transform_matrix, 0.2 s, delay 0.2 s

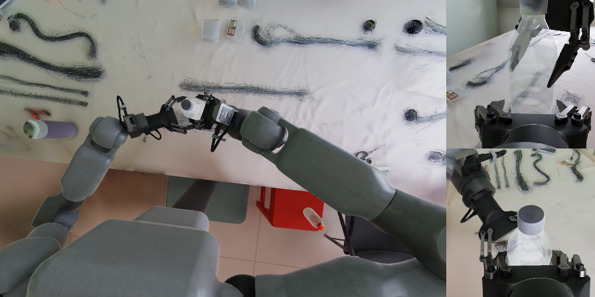R 391 -12 248, 16 69 -70, 97 -23 0, 68. L 391 -13 190, 38 -82 -42, -91 -42 1, 89. Camera 327 -165 927, -8 6 -99, 10 -99 -7
right matrix: 0.165 0.973 0.164 0.391 0.685 -0.233 0.690 -0.012 0.709 -0.002 -0.705 0.248; gripper: 0.068
left matrix: 0.185 -0.906 0.381 0.391 -0.379 -0.423 -0.823 -0.013 0.907 0.008 -0.421 0.190; gripper: 0.089

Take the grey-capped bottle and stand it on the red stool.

right matrix: 0.309 0.898 0.314 0.397 0.636 -0.441 0.634 -0.073 0.707 0.004 -0.707 0.240; gripper: 0.026
left matrix: 0.200 -0.884 0.423 0.369 -0.375 -0.468 -0.800 0.040 0.905 0.001 -0.425 0.209
